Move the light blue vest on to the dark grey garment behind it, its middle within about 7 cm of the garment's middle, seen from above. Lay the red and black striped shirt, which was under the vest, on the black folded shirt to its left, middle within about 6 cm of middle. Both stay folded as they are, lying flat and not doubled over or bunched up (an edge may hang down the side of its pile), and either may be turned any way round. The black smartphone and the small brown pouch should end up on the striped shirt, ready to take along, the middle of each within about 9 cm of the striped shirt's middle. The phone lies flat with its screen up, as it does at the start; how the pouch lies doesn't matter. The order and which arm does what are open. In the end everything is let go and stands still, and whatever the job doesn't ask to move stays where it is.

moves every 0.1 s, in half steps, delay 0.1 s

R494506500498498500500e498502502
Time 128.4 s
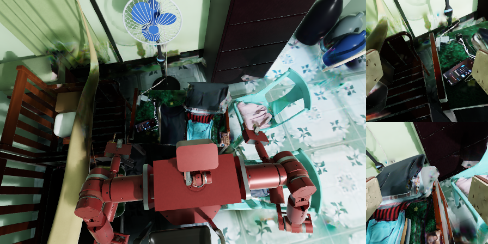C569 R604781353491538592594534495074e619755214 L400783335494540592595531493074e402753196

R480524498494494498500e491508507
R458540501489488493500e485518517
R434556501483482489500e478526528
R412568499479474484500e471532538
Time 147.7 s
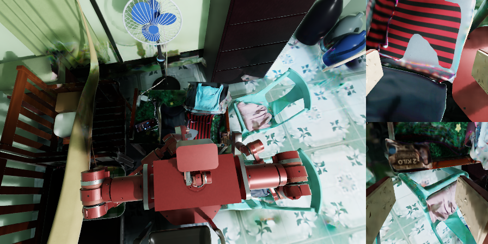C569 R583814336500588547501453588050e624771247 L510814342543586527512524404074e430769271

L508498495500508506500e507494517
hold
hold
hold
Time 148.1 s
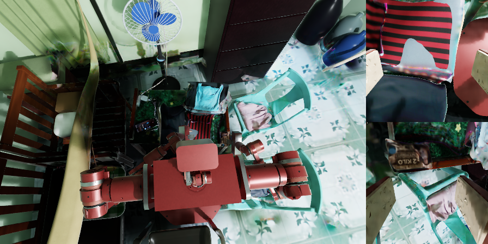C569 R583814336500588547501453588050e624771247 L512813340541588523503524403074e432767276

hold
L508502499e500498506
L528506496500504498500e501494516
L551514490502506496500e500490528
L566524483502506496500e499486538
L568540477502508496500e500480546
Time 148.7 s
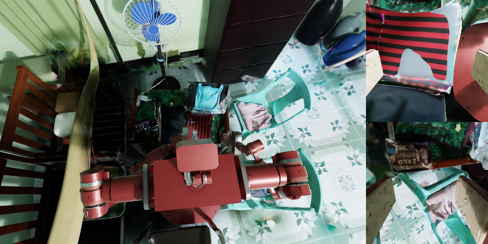C569 R583814336500588547501453588050e624771247 L522816338543587523501525403074e432765281

L558554477502506498500e502476550
L542566481e504474550
L521574490498502502500e504472550
L502578498498498504500e504472546
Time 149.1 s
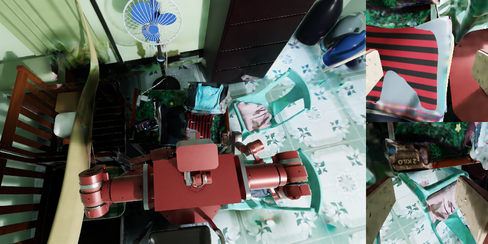C569 R583814336500588547501453588050e624771247 L532830333545587521499524403074e433760291

L487572511500494504500e505474541
L476560518502496504500e501478532
L476546520502496504500e502484524
L485526515e503490514
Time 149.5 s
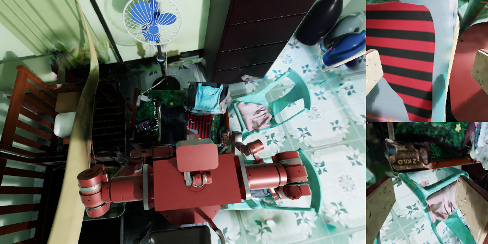C569 R583814336500588547501453588050e624771247 L529842335542588523502524403074e433756297

L493508507e500496504
hold
hold
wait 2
L500510498500498500480
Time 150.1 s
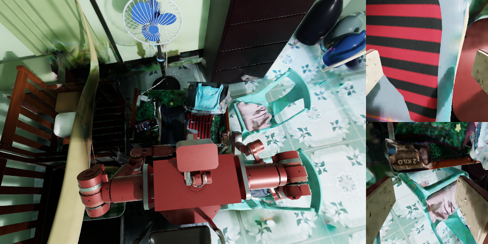C569 R583814336500588547501453588050e624771247 L527845337541588523502524403074e434755299

L500520498500498500480
L500524498500500500472
L500522498498500500477
L500512498498500500492
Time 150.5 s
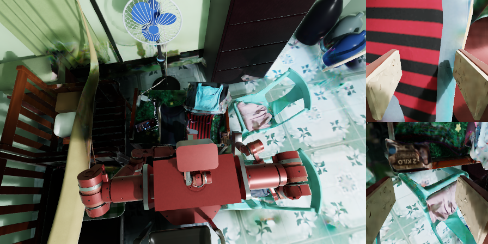C569 R583814336500588547501453588050e624771247 L527848337541588524503524403039e435755297

L502512498
L500516500
L500514498
L500506498500500500465
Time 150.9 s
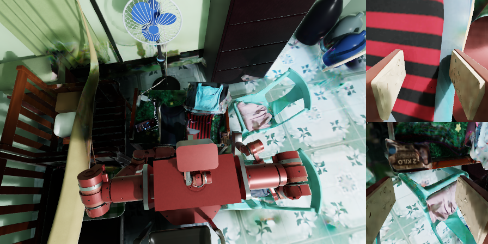C569 R583814336500588547501453588050e624771247 L527852337541588523503524403035e437756296

L500502500500500500465
L500500500500500500489
L500500500500500500491
L500500500500500500491
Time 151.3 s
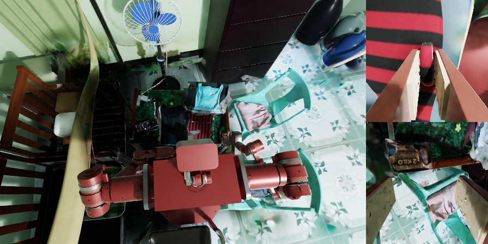C569 R583814336500588547501453588050e624771247 L527852337541588523504524403010e437756296

L500500500500500500491
L498492494
L499482488
L499478486
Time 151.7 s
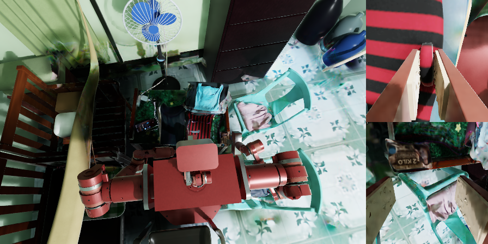C569 R583814336500588547501453588050e624771247 L527850335541589523503524403010e436756297

L499478486e481496514
L497480488e483496515
L497478490
L498488494
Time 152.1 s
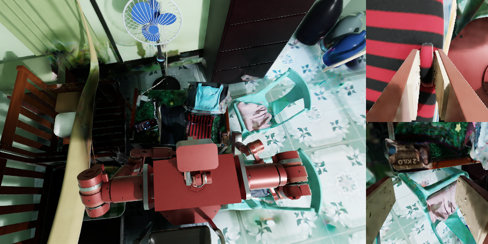C569 R583814336500588547501453588050e624771247 L527846332541589523503523403009e433756298

hold
hold
hold
L503490506e500496506
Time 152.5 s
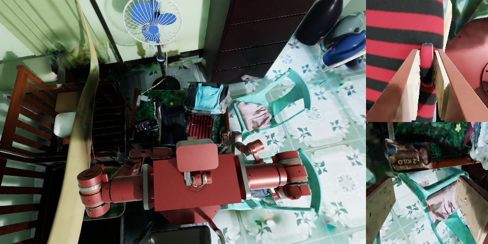C569 R583814336500588547501453588050e624771247 L527845332541589522503523403009e432755299

L512468521502500498492e502484522
L523438538504498494492e503466542
L532412551506498495492e505446561
L534392555506500497492e510426573
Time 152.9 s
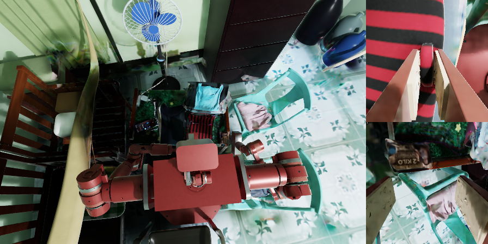C569 R583814336500588547501453588050e624771247 L529836338542587525505525403009e432750305

L532378551508502497492e512408579
L523374542508502501492e512394579
L509378533508502505492e514382571
L496386522509500509492e515374561
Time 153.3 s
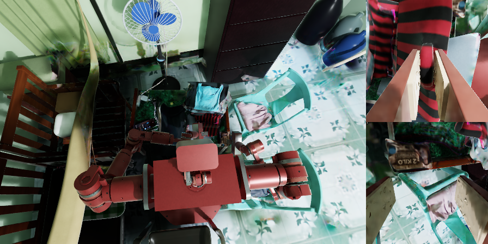C569 R583814336500588547501453588050e624771247 L536808348543585529505530405009e435727322

L481400514509500513492e516370549
L469414510509500515492e515372535
L457428507511496517492e516380523
L451442506510496519492e515392511
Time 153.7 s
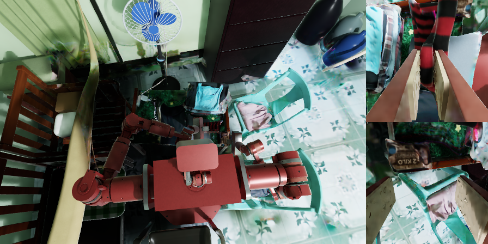C569 R583814336500588547501453588050e624771247 L531791349535587534503535407009e438705330

L453456508509496517492e512412503
L461468507507496513492e508434501
L476480504505498506492e504460498
L490492503e502484500
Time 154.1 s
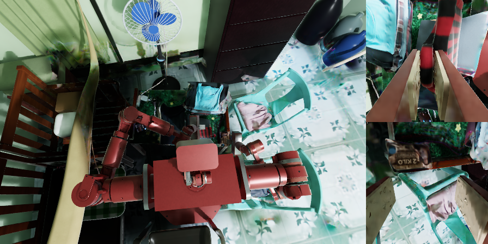C569 R583814336500588547501453588050e624771247 L522783350525588540502541409009e440688331

hold
hold
hold
hold
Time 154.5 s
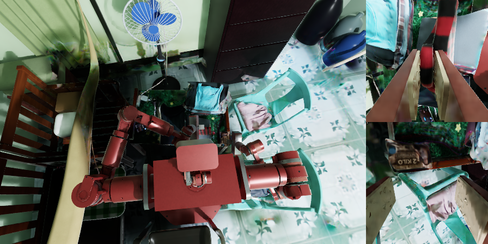C569 R583814336500588547501453588050e624771247 L522782350524588540502541409009e440687331

hold
hold
L500492498e500498500
L494470498504500502492e492496503
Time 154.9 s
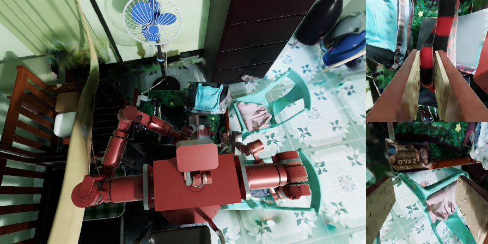C569 R583814336500588547501453588050e624771247 L521782350524588540502541409009e439686331

L486442495510500503492e482494505
L478418496514500503492e471490508
L472402500518500501492e467488507
L468396503520500502492e465490507
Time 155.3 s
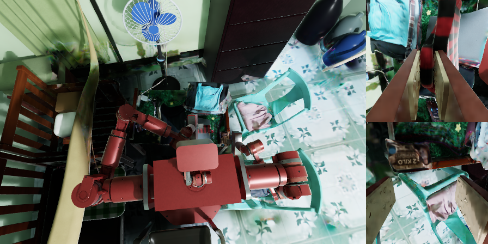C569 R583814336500588547501453588050e624771247 L518768349522585547501548412009e436685332

L467400507518500499492e467492507
L471418506514498499492e473494506
L482448505510498499492e486496503
L494480502e494498502
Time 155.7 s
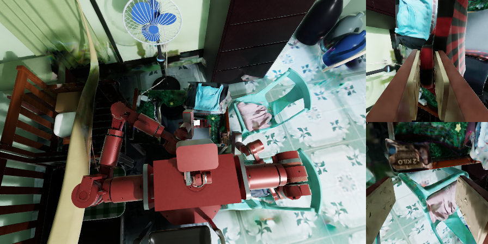C569 R583814336500588547501453588050e624771247 L512749350522579558502559419009e430683333

L498496502
hold
hold
hold
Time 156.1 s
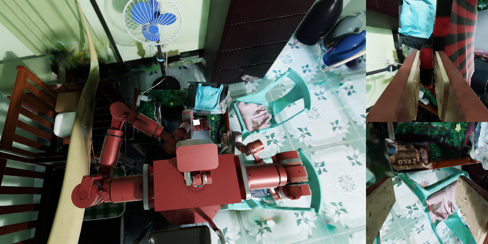C569 R583814336500588547501453588050e624771247 L511749350522578558502559419009e429683333

hold
hold
L504496500e500502500
L518488503500504496492e498512502
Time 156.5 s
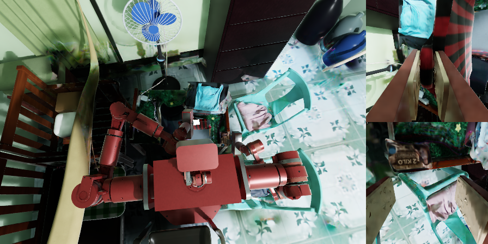C569 R583814336500588547501453588050e624771247 L511748350522578558502559419009e429684333

L535476511501510490492e492528503
L549462520503514484492e488542503
L552450532504514480492e484554503
L546442546506512478492e482566501
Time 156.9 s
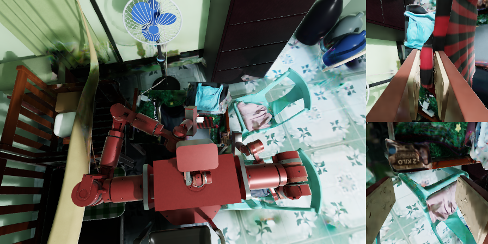C569 R583814336500588547501453588050e624771247 L519741353533575557500561421009e427690334

L535438563510508477492e482576497
L517438582512506477492e481584490
L492446600514502481492e477590486
L462464615513494485492e480592478
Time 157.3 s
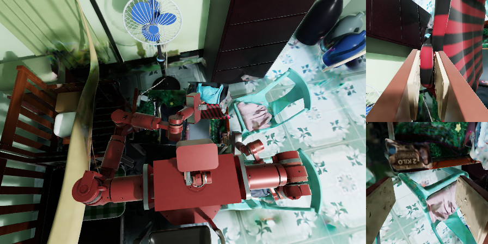C569 R583814336500588547501453588050e624771247 L525728368548563560504567426009e423706332

L436486625513488491492e480594472
L409512627512486497492e481594464
L386540623510482503492e479594458
L368570612505480508492e482588454
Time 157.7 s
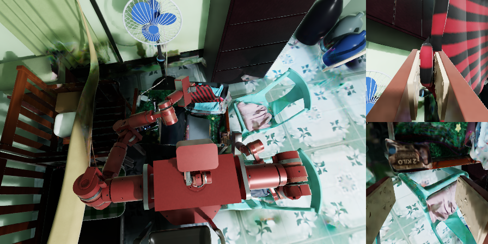C569 R583814336500588547501453588050e624771247 L506727398544554572513575436009e419728325

L362592593501480514492e484580453
L360604573499482518492e488572451
L367610551494484520492e490564451
L381606532492486519492e491552457
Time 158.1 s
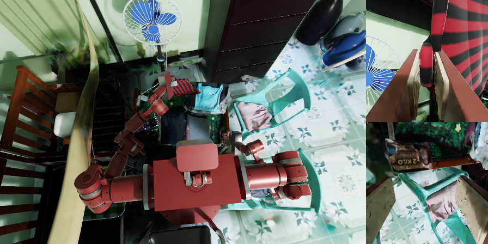C569 R583814336500588547501453588050e624771247 L477747415527559576510577437009e415743316

L402592516493490515492e491542463
L427570506495492512492e492532471
L458542503497496508492e497518482
L486518501e500506494
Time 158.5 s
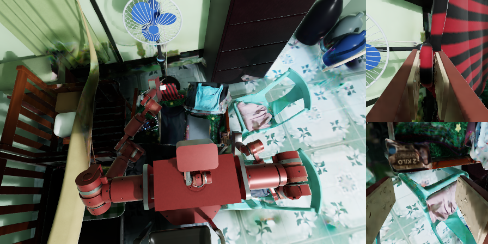C569 R583814336500588547501453588050e624771247 L462762417517564575507575434009e414750310

L498504500
hold
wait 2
L502506494e496502498
L506518476498498500492e485508491
